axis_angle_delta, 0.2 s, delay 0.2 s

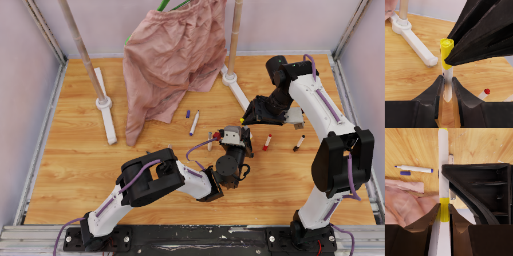R 317 -153 176, 0 31 -95, -100 3 1, 12. L 309 -151 133, 96 -28 10, -30 -90 33, 12. Camera -171 -9 979, 50 3 -86, 0 -100 -3

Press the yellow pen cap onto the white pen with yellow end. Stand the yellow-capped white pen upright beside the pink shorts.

right position: 0.2 -0.3 -0.4; rotation: -0.99 -0.02 -0.15 1.2; gripper: 3.4
left position: -0.2 -0.1 0.3; rotation: -0.86 -0.32 -0.39 0.6; gripper: 0.0
